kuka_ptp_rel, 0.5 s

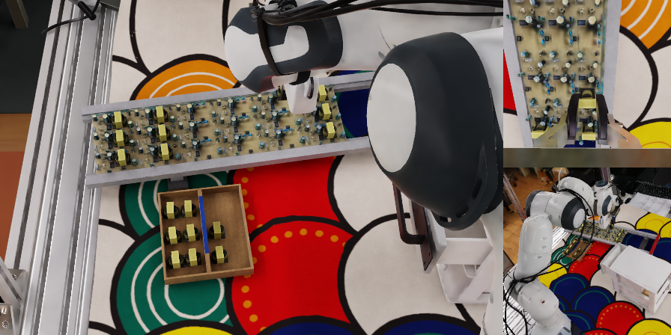R joints -2 34 13 -106 -13 145 -36, 658 119 92, 10 2 -99, 98 15 11, 17. Camera -7 207 892, 54 -3 -84, -2 -100 2

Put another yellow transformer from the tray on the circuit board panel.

PTP_REL {A1 0.42, A2 1.98, A3 -0.48, A4 0.43, A5 -0.82, A6 1.72, A7 0.61}
GRIP(10.5)
